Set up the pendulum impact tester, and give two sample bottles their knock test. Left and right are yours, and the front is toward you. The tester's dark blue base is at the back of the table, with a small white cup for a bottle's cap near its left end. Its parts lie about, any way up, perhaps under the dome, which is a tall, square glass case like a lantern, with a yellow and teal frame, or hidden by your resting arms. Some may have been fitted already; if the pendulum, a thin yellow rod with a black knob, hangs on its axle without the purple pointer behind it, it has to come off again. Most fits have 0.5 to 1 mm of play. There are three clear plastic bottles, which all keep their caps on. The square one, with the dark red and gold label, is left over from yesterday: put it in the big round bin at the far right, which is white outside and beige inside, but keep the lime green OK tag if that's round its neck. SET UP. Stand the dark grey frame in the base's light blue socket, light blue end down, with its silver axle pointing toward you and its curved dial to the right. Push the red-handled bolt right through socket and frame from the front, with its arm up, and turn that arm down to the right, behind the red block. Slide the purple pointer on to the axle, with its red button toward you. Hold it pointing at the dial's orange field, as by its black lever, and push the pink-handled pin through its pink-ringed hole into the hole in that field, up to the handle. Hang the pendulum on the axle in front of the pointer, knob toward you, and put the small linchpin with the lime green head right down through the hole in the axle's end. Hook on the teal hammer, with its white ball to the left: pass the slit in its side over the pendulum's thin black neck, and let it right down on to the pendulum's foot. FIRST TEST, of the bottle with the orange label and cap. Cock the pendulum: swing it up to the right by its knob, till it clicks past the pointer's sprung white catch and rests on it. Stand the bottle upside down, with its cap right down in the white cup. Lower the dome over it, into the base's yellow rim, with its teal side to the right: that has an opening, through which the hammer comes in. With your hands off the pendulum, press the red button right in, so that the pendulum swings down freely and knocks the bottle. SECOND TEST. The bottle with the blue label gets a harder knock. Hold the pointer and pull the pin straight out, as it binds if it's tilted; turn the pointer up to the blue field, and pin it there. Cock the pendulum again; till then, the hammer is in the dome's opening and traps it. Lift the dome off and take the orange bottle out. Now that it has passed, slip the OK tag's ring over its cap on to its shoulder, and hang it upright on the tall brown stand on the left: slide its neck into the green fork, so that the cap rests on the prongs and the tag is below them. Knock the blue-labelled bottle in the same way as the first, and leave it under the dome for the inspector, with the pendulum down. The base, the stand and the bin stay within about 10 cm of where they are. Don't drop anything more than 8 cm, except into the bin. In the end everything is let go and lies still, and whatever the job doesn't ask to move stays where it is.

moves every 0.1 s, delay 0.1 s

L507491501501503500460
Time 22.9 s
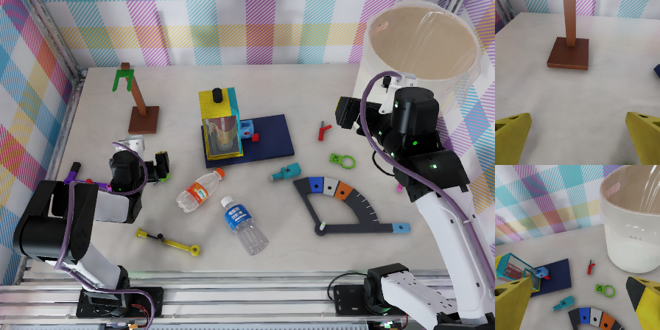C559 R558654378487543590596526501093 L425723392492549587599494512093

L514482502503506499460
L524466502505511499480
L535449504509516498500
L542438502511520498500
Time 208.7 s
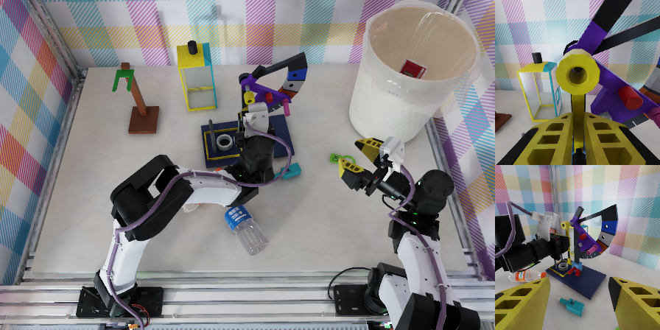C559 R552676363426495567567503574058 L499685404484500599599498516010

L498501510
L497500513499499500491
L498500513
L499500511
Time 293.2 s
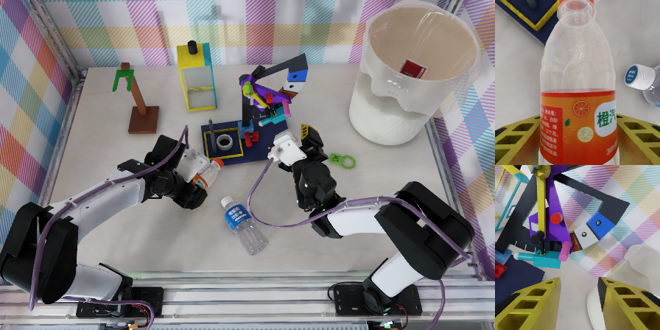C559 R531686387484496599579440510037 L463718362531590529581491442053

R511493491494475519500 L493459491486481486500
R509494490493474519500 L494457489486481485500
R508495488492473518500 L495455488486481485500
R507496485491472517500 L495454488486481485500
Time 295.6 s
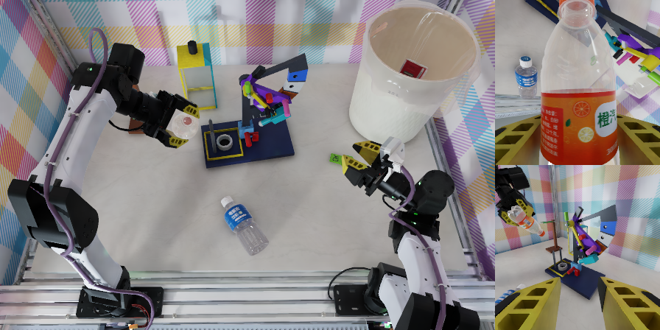C559 R552676363426495567567502574037 L470671379572569508540449576053

L528495535480486486500
L530496536481487486500
L530498536481488487500
L530500536480488487500
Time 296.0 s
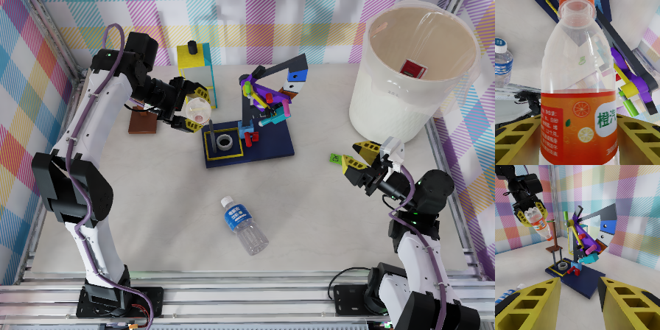C559 R552676363426495567567503574037 L477673391577563505523465591053

R500498500 L529504533479489487500
R500498500 L527506529480490488500
R500498500 L521503520485493490500
R500498500 L516504515488496492500
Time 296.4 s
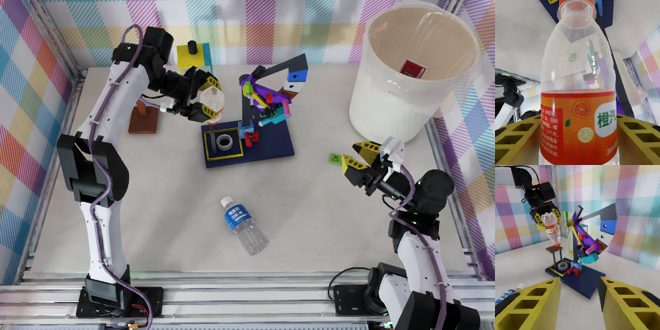C559 R552676363426495567567503574037 L484678400582557501510484598053

L512504511490498493500
R500498500 L511506510491500494500
R500498500 L509508507491500495500
L507507504492501495500
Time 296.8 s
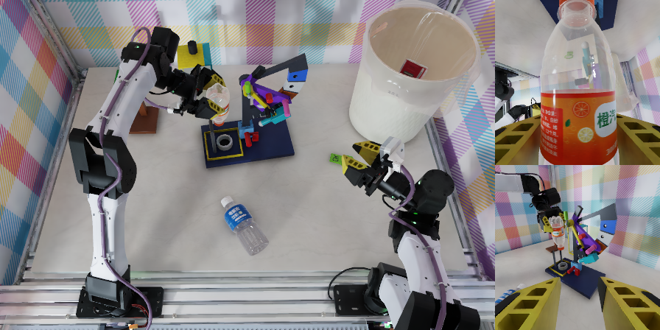C559 R552676363426495567567503574037 L486681405584554500506491599053

L505505500492501496500
L504503499492501496500
L503504499492501496500
L503506498491501497500
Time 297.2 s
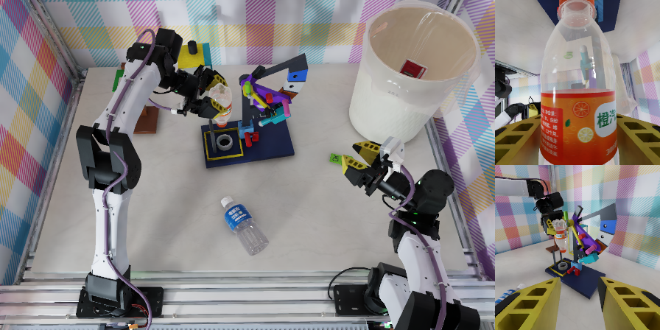C559 R552676363426495567567503574037 L487683406585553497506495600053

L502506498492501497500
L502504497493501497500
L501501496494501497500
L502498496495501497500
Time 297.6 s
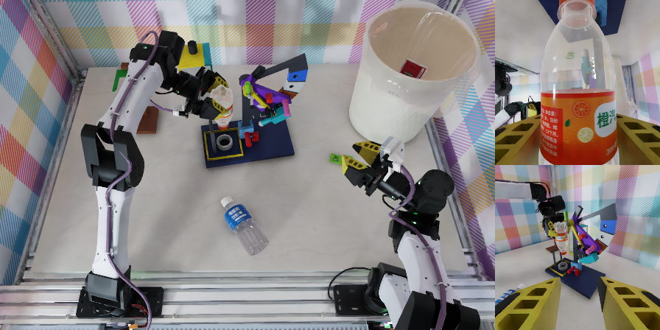C559 R552676363426495567567503574037 L488686407585552495507498600053

L502498496496501497500
L501498496496501498500
L501499496496501498500
L501499497496500498500
